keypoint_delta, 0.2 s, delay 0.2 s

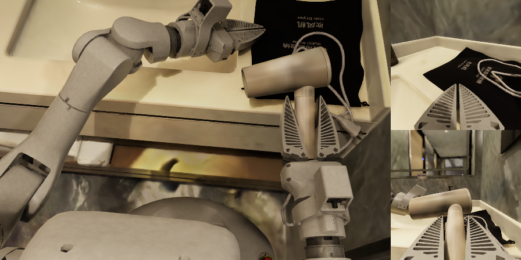R 199 570 325, 0 -2 100, 100 0 0, 51. L 146 643 562, 79 41 45, 49 0 -87, 2. Camera 1111, 0 90 43, 100 0 0

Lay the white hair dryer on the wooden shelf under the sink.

R488533440530501498449501501 L501502499497502504502502496
